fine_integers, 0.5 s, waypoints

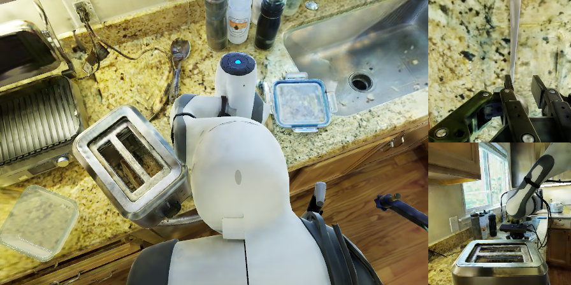R 554 -131 48, -2 0 -100, 100 9 -2, 28. Camera 216 6 883, 37 -10 -92, -26 -97 0
55439,-13090,4844,-21094,-23053,182,2785

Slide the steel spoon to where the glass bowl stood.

54522,-13383,6165,-21193,-23153,-29,2783
